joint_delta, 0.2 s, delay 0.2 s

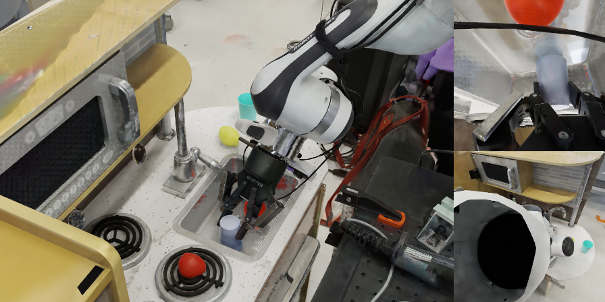R joints -55 76 32 -95 11 145 -128, 561 -99 -8, 14 67 -73, -98 21 1, 42. Camera 212 517 816, 38 -65 -66, -86 -51 0

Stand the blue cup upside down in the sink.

R503524498533515479482460
